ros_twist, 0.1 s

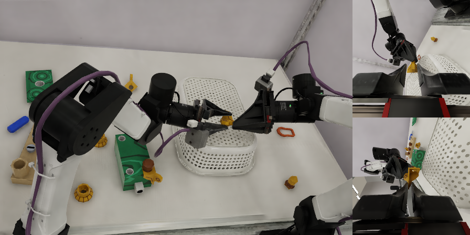R 253 -156 174, 24 93 -27, 18 -31 -93, 11. L 251 -122 182, -28 -96 1, -45 12 -89, 33. Camera -249 190 731, 66 -24 -71, -15 -97 19

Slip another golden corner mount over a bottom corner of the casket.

right_twist: {linear: {x: 0.000, y: 0.000, z: 0.000}, angular: {x: 0.00, y: 0.00, z: 0.00}}
right_gripper: {position: 0.000}
left_twist: {linear: {x: -0.007, y: 0.002, z: 0.002}, angular: {x: 0.00, y: 0.00, z: 0.00}}
left_gripper: {position: 0.032}
